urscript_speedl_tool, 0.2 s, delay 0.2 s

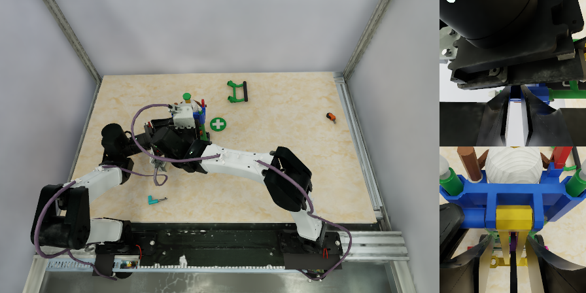R -136 766 495, -1 37 93, 100 0 1, 39. L -176 712 494, 94 0 35, 0 100 2, 13. Camera 946, -3 87 49, 100 4 0

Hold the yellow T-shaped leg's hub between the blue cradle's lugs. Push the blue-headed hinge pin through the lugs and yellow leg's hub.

speedl(in_tool([0.002, -0.001, -0.003, 0.00, 0.00, 0.00]), a=5) # right
rq_move(140) # right
speedl(in_tool([-0.007, 0.000, 0.002, -0.01, -0.06, -0.02]), a=5) # left
rq_move(254) # left
